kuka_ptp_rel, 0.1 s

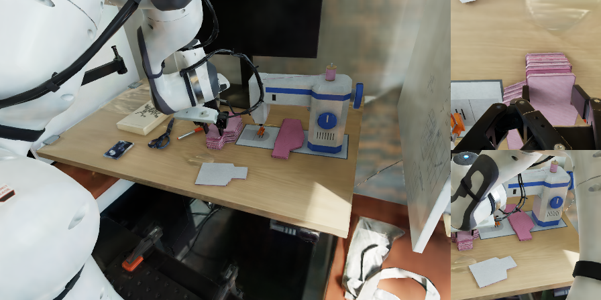R joints 7 45 12 -106 -32 163 31, 641 232 62, 23 5 -97, -20 98 0, 53. Camera -14 -303 610, 64 48 -60, 53 -84 -11

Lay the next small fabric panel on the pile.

PTP_REL {A1 0.03, A2 0.06, A3 0.01, A4 0.02, A5 -0.05, A6 0.00, A7 0.07}
GRIP(35.2)
